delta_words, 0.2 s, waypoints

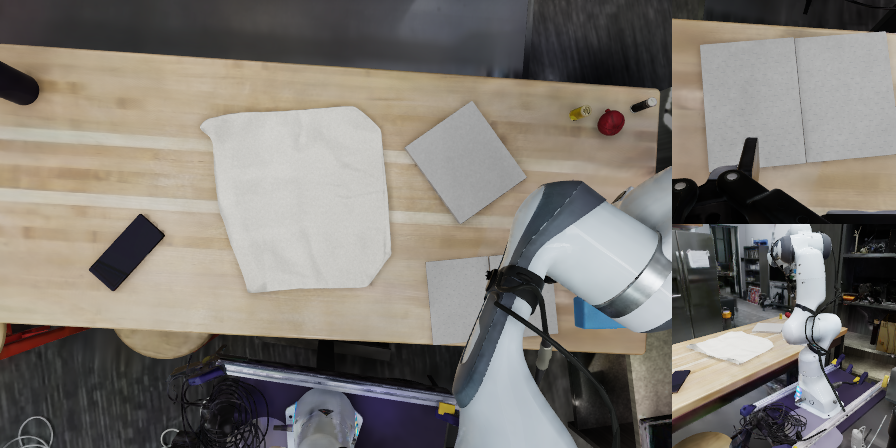R 369 698 -99, -1 91 -41, -100 -1 0, 88. Camera 939, 3 100 0, 100 -3 0

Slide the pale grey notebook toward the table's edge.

R left 1 down 9 away 3 tipaway 1 cw 3 tipright 1 close 7
